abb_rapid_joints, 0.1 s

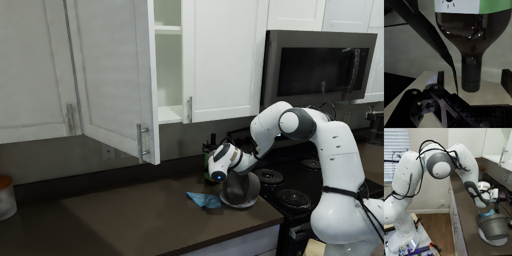R joints -41 30 25 -110 -143 112 148, 707 -379 285, 57 -82 10, 82 57 2, 74. Camera 26 777 794, 56 -77 -30, -81 -59 0
MoveAbsJ [-41.4,30.2,25.3,-109.9,-143.2,111.8,147.8], vmax, fine, tool0;
g_MoveTo 73.9;

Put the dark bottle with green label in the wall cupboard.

MoveAbsJ [-41.1,35.9,24.2,-101.5,-144.3,114.3,144.6], vmax, fine, tool0;
g_MoveTo 69.8;
